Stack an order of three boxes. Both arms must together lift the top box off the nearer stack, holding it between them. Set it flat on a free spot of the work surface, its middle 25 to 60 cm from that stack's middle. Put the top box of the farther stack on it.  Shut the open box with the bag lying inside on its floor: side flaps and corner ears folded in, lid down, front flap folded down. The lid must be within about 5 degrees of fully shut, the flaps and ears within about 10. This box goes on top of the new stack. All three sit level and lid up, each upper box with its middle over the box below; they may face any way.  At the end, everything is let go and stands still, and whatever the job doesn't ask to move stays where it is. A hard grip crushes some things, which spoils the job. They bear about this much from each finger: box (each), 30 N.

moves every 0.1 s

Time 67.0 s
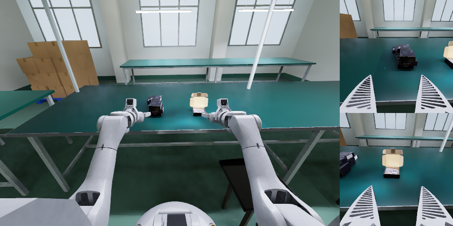C530 R567610442502544590600498499119e553589286 L451608444503541591600499497119e437589287 E500530

R503500489499496500500 L511500490499504500500 B500500502 E498501
R506500479499492500500 L523501480498508501500
R511502475498492499500 L526503476498510501500
R510504474497491498500 L525504475498510501500
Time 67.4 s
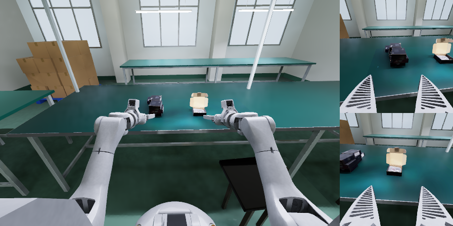C530 R569609435493545589600498509119e561592282 L459607437512543590599500487119e434590284 E500530

R510502473498490499500 L525504474498510501500
R511502474498491499500 L525504475498509501500
R510504473498492499500 L524504475497509502500
R510503473498491499500 L527504474497510501500
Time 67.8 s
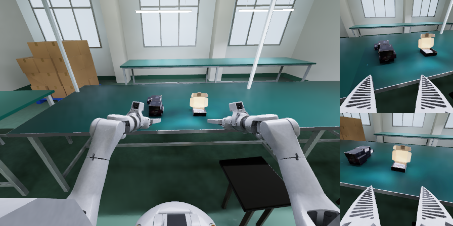C530 R572610425481547586597498522119e572593276 L470608428523546586596501473119e430591280 E500530

R509503474498491498500 L525503475498510501500
R509502474498491498500 L525504475498510501500
R508502473498490499500 L526504474498510501500
R509502475498491499500 L525503475498510501500
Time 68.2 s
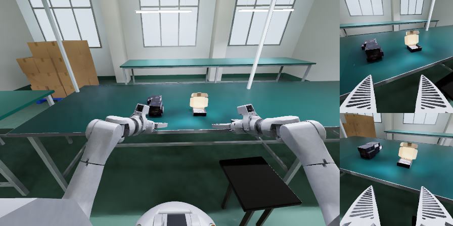C530 R575610415470550581594498535119e584592270 L480609418535548581592501460119e426590277 E500530

R509502475498491499500 L525503475497510502500
R508501473498490499500 L526503474497510502500
R509502474498491498500 L525502476498509501500
R509504474498491498500 L525502476498509501500
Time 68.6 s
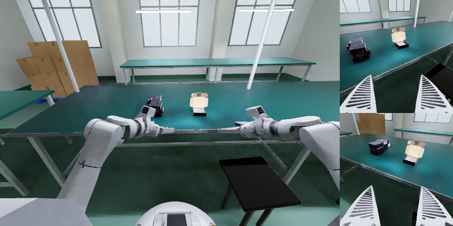C530 R578610405460552576588497548119e594589264 L491610408544551574585502448119e422589277 E500530

R508504473498491499500 L527503474498510501500
R509504474497491499500 L525502476498510501500
R508504474497491499500 L524503476498510501500
R509502475498491499500 L525502475498510501500
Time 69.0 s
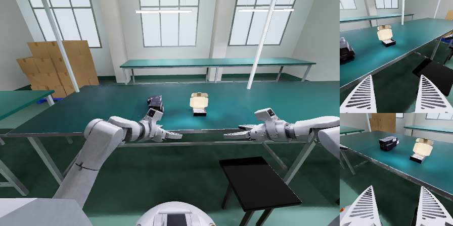C530 R581610395451555568581498559119e602586260 L502611398553554565577501436119e419588277 E500530

R508503476498492500500 L523500478498509501500
R506503485498495500500 L514500487499506501500
R504503487499496499500 L511499489499505501500
R503501487499495499500 L513499488499505501500
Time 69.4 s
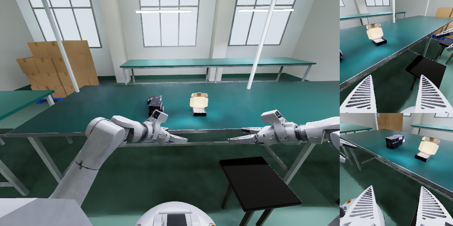C530 R583610389447556563576499565119e606583257 L508611392558556559571501430119e417586279 E500530

R504502487499495500500 L512499489500504500500
R504501490499497500500 L510499491500504500500e493495503
R503501492499498500500e511491493 L510500491499504500500e492494505
R502500493499498500500e512490493 L505499496
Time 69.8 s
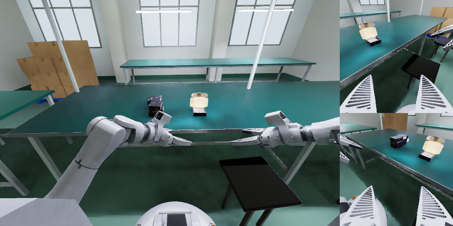C530 R583610385443557560573500569119e609581255 L512611389561556556568500426119e415585280 E500530

R505503493499498499500 L505499496500502501500
R503502494 L506499495
R502500494500498500500 L505499495500502500500
R501500494 L506499494500503500500
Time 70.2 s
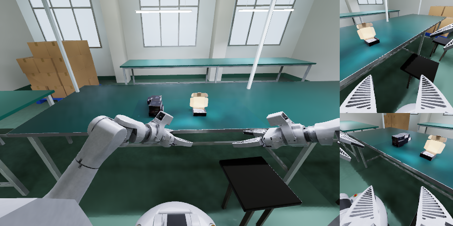C530 R584611383443557558571499570119e611579254 L514612387562557554566500425119e415584280 E500530

R501500496e507493496 L504499496
R500501498e507494497 L502498499
R502503499 L502498500
R500502499 L502498499
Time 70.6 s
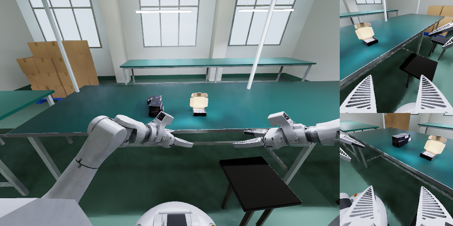C530 R585610383442557558571499571119e613578253 L514612386562557553565500424119e415584281 E500530

R499501499 L502498499
R499502499
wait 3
B505500500
B510499500
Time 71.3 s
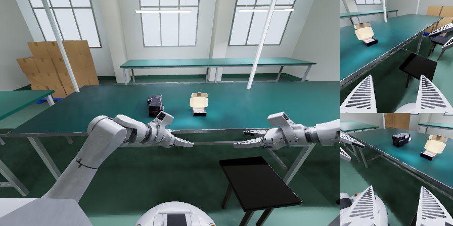C530 R585611382442557558571500571119e613578253 L514611386563557553565500424119e415584281 E500530

B515499500
B519498500
B520498500
B521497500
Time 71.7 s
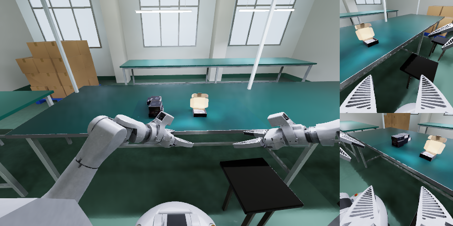C530 R583616381441557557570500572119e613583252 L513616384562557554566500425119e415589277 E500530

B521497500
B521496500
B521496500
B521496500
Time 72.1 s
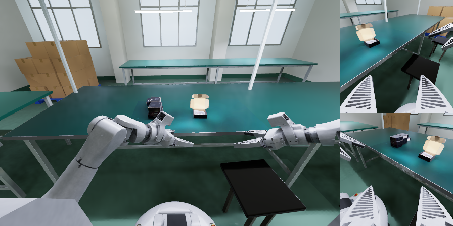C530 R585615381442557558570500571119e614582252 L515616385562557554565500424119e416588278 E500530

B521496500
B521496500
B521496500
B521496500
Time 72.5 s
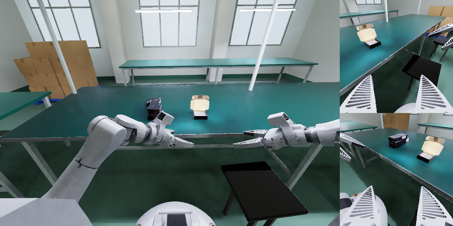C531 R589612378441557557570500572119e618579249 L518613381562557554566500425119e420585274 E500530

B521496500
B521496500
B521496500
B521496500
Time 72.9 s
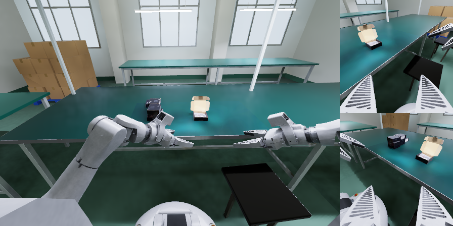C530 R585612382442557558570500571119e614579253 L515613386562557554565500424119e416586279 E500530

B521496500
B521496500
B521496500
B521496500
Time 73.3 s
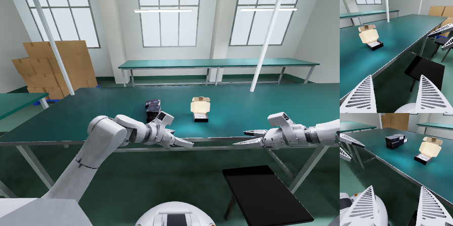C530 R583610383442557558571500571119e611577253 L513610386562557553565500424119e413583281 E500530

B521496500
B521496500
B521496500
B521496500
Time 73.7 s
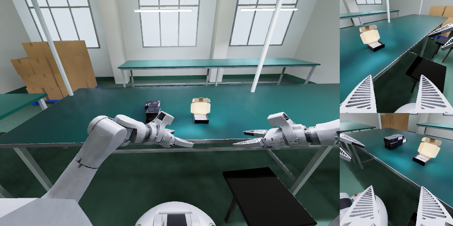C530 R586614380442557558570500571119e615581251 L516614383562557554566500424119e417587277 E500530

B521496500
B521496500
B521496500
B521496500
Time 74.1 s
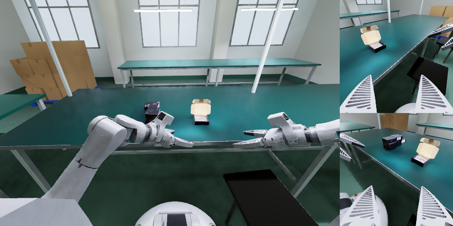C530 R586613380442557558571500571119e614580251 L516614384562557553565500424119e416586278 E500530

B521496500
B521496500
B522496500
B522496500
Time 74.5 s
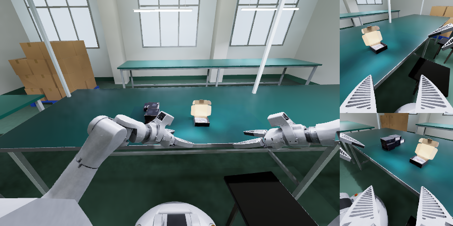C530 R585613382441557557569500572119e615580253 L515614385562557554566500425119e417586277 E500530

B521496500
B521496500
B521496500
B521496500
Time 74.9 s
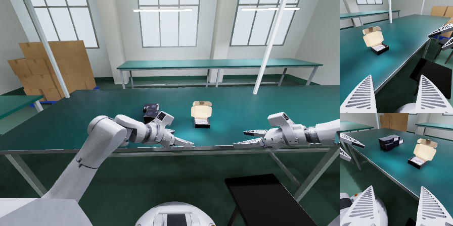C530 R584618379441557557570500572119e614585250 L514619381562557554566500425119e415591274 E500530

B521496500
B521496500
B521496500
B521496500
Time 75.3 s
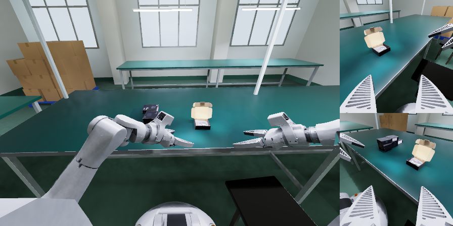C530 R588612382441557557570500572119e619578253 L518612384562557554566500425119e420585277 E500530

B521496500
B521496500
B521496500
B521496500
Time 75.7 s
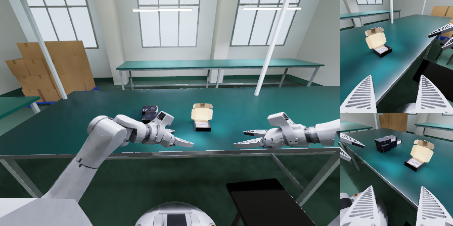C530 R586619381441557557570500572119e616586252 L516620384562557554566500425119e418592277 E500530

B521496500
B521496500
B521496500
B521496500
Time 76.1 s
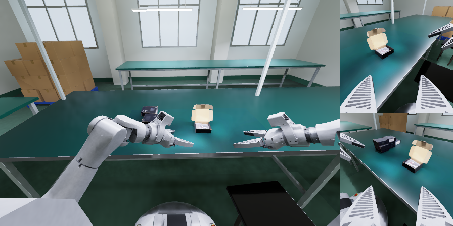C530 R586615378442557558571500571119e614582249 L516616382563557553565500424119e416588276 E500530

B521496500
B521496500
B521496500
B521496500
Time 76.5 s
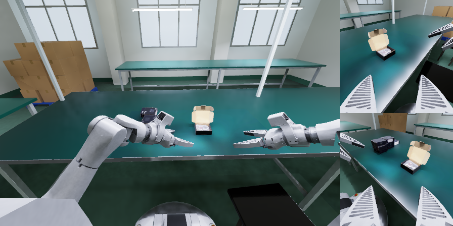C530 R583612385442557558570500571119e612579256 L513613389562557554565500424119e414585283 E500530

B521496500
B521496500
B521496500
B521496500
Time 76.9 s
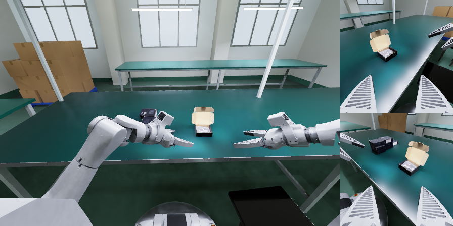C530 R585614382442557558570500571119e614581253 L515615385562557554565500424119e416588279 E500530

B521496500
B521496500
B521496500
B521496500
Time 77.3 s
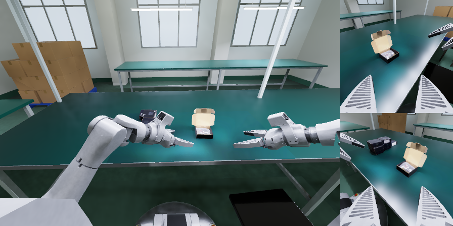C529 R583611383441557557570500572119e612578254 L513611386562557554566500425119e414584279 E500530

B521496500
B521496500
B521496500
B521496500
